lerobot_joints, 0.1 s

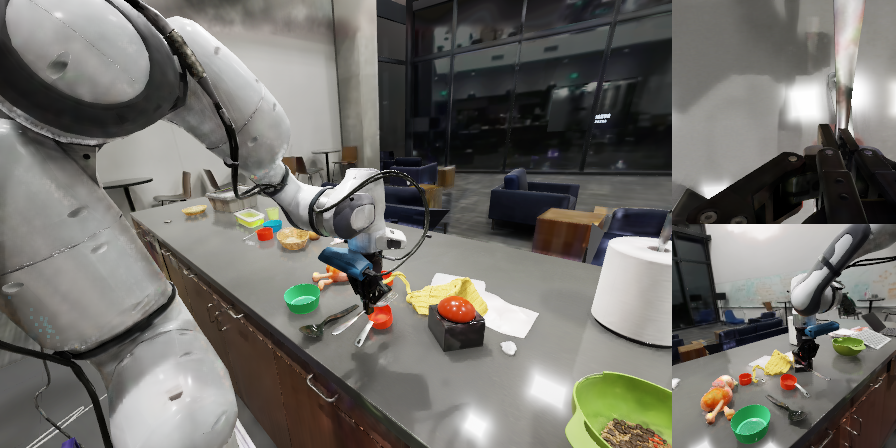R joints -3 -13 7 -148 2 134 7, 420 24 116, -3 -1 -100, 9 100 -2, 7. Camera -14 -341 543, 65 69 -33, 71 -70 -8
{"j1.pos": -3.2, "j2.pos": -12.9, "j3.pos": 6.7, "j4.pos": -147.8, "j5.pos": 2.1, "j6.pos": 133.8, "j7.pos": 6.9, "grip.pos": 8}

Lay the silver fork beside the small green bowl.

{"j1.pos": -0.6, "j2.pos": -13.6, "j3.pos": 9.2, "j4.pos": -149.5, "j5.pos": 4.4, "j6.pos": 136.8, "j7.pos": 9.7, "grip.pos": 0}
